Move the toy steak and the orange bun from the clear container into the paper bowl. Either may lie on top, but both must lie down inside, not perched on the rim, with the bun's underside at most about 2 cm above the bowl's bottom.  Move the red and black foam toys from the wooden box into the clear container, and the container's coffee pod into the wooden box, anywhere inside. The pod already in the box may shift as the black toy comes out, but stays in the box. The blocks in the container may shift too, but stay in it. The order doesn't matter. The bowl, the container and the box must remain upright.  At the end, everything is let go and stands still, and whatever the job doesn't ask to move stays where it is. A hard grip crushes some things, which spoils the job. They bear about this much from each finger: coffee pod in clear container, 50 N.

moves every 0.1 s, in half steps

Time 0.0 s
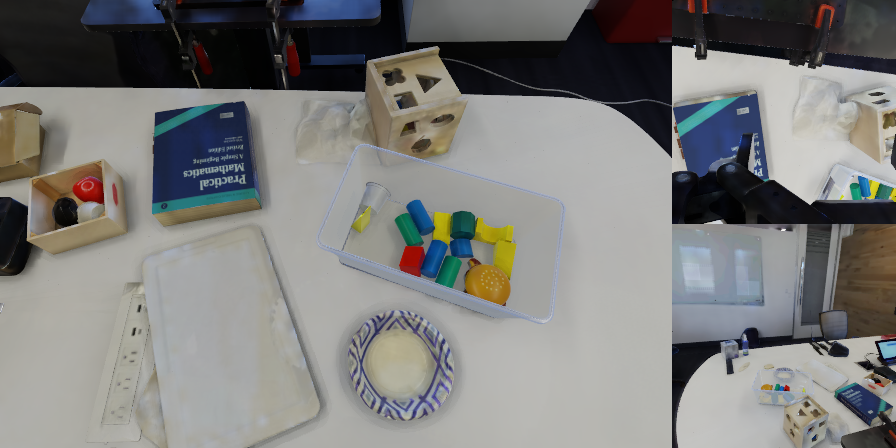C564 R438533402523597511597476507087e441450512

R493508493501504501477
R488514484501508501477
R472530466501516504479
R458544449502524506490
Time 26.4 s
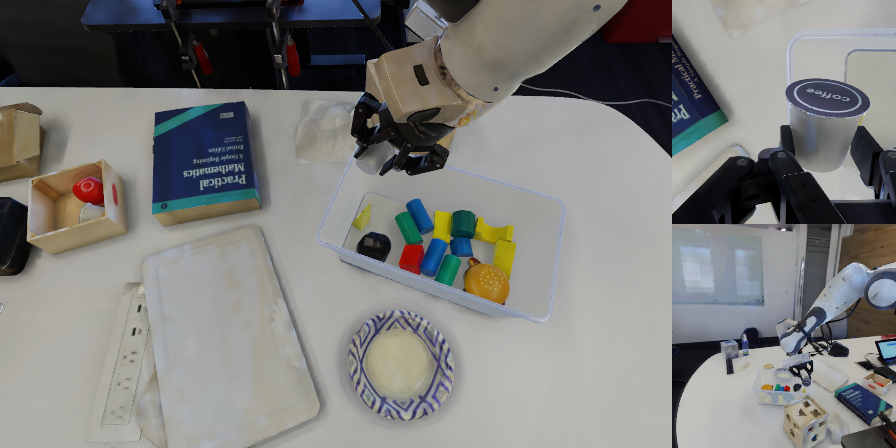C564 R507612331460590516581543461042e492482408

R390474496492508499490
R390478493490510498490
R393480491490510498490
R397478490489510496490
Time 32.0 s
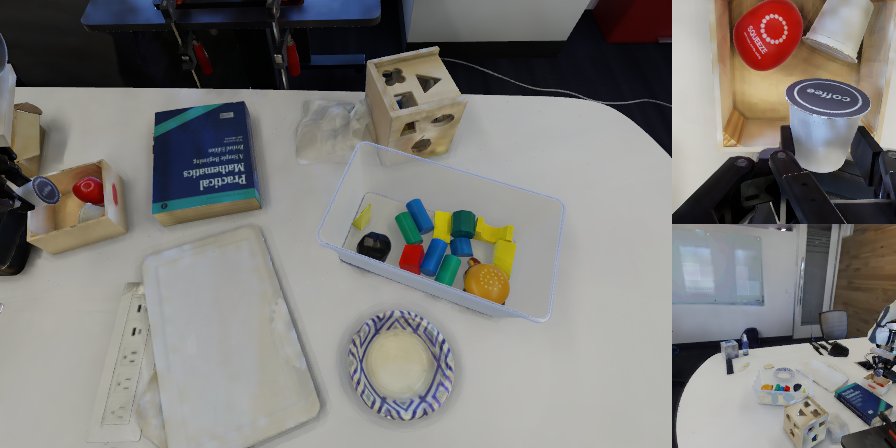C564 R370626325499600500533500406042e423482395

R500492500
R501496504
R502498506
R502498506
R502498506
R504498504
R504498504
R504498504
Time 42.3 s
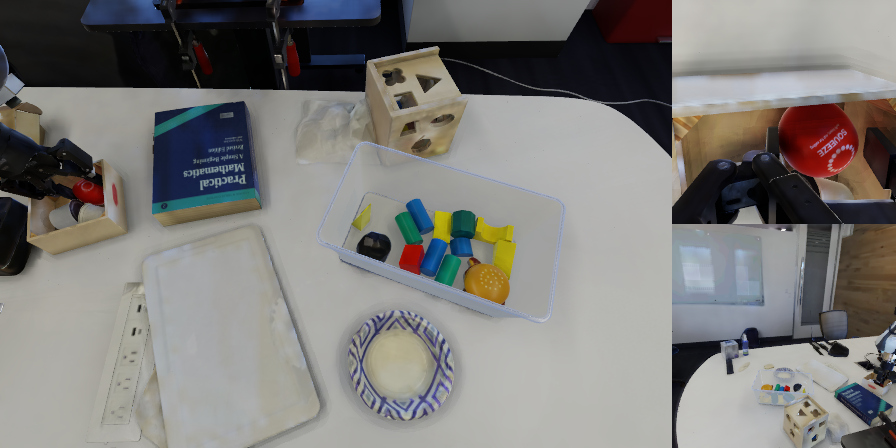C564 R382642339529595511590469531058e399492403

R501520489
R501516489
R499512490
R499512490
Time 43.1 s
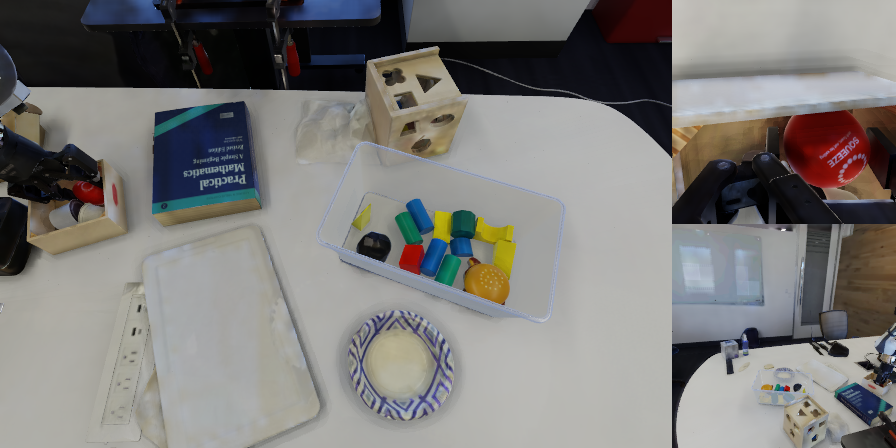C564 R382645339529595511590469531058e399495402

R503502497
R503502497
R504502499494498500460
R504502499494498500460
R504502499494498500460
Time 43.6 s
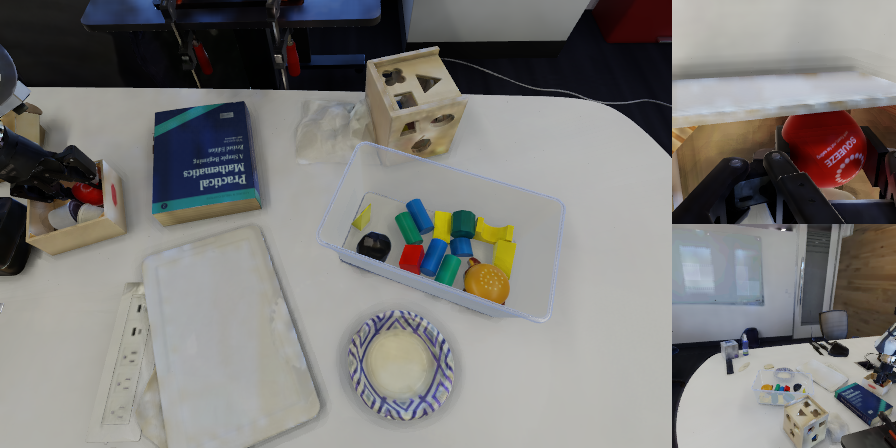C564 R382645339529595511590469532047e399495402

R503502500494498500460
R503502500494498500460
R503502500494498500460
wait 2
R503490503
R504478507
R504452507
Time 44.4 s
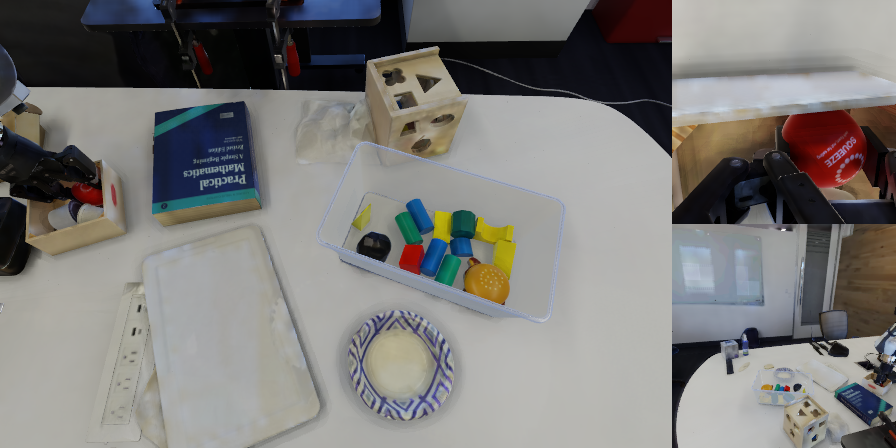C564 R382645338529595511590469532047e399494402

R501426507
R502384509
R506352513
R525338516499500499490
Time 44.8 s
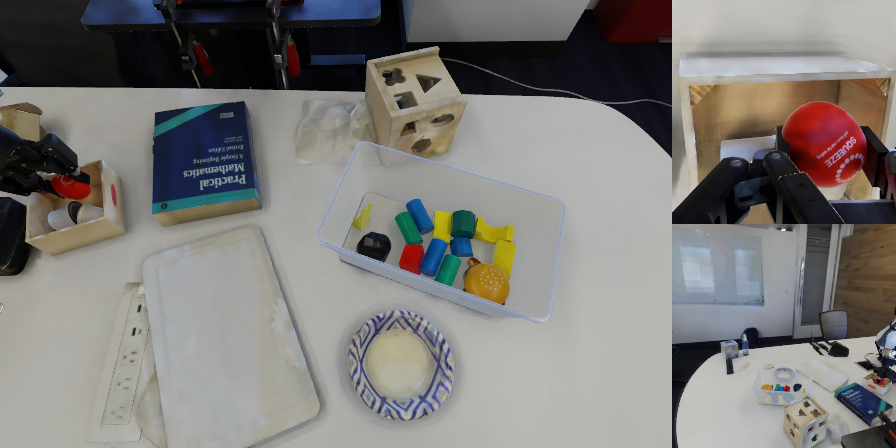C564 R380633336527596509590471533047e401486404

R544338517501502499490
R570368516503506500490
R588398515503508503490
R604432515504508504490
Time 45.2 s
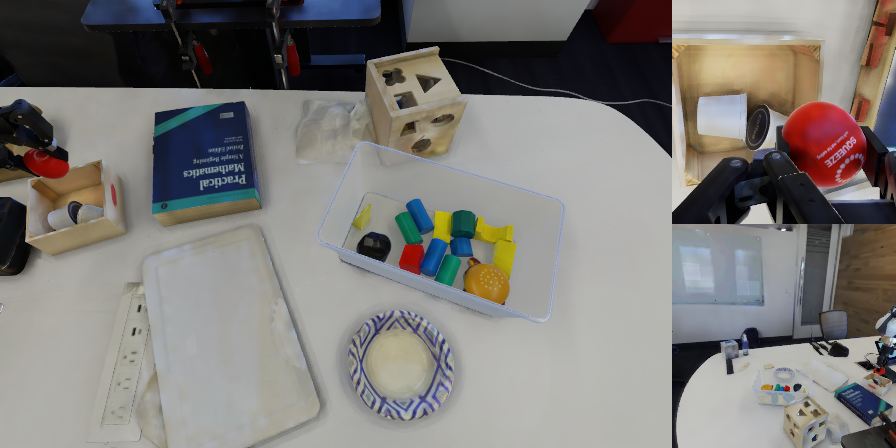C564 R386616334525596510591473532047e407473408

R611452517505508506490
R608468514504510507490
R603476513501510510490
R596482511501510513490
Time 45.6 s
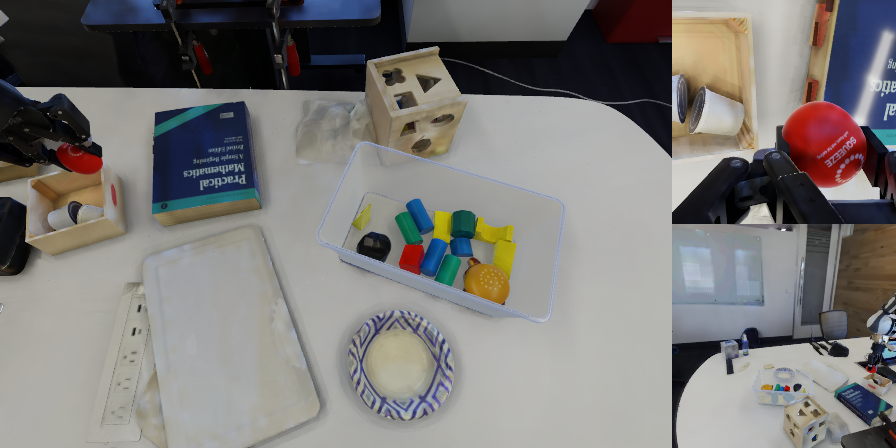C564 R403612333522597513593475529047e415468408

R591484513501510513490
R589486512501510513490
R586486512500508516490
R583486512500508516490
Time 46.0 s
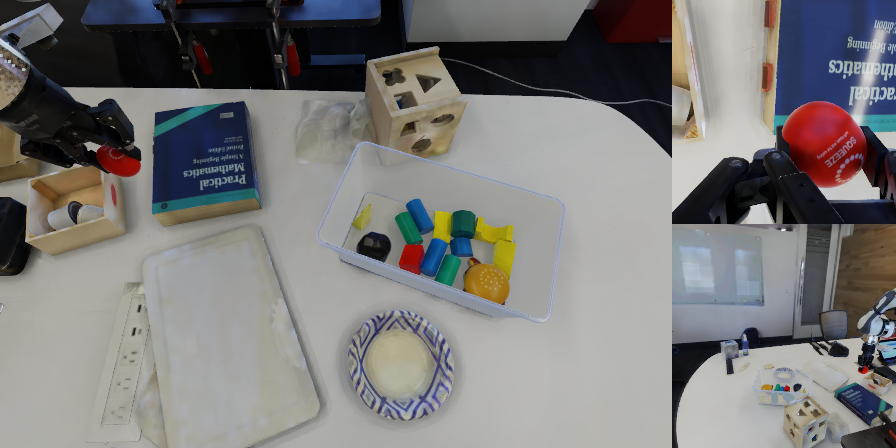C564 R418612332518597514595479524047e423466406

R583484512500508516490
R584484511500508516490
R583484509500508516490
R583484509499508514490
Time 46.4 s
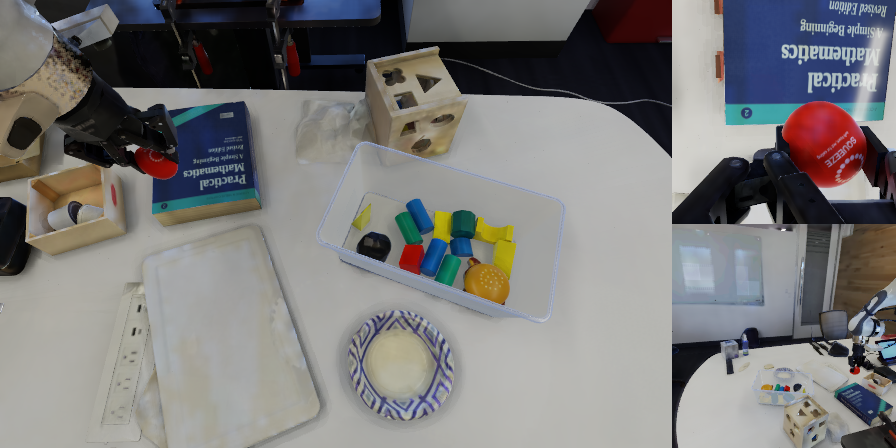C564 R432612331512598515597485521047e431465405

R582486508499508514490
R579486508499508514490
R579488508499508514490
R578488506499508514490
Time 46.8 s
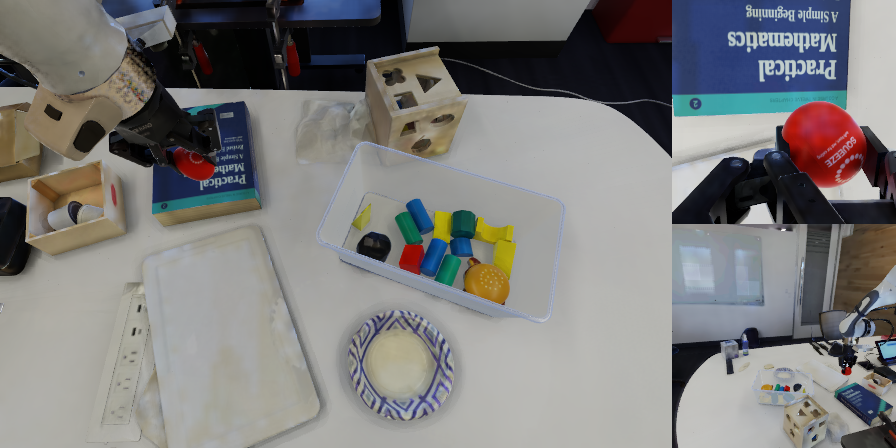C564 R446612330507598516598491518047e440464403

R579488505499508514490
R579486499499508514490
R580486496499508514490
R581488495499508514490
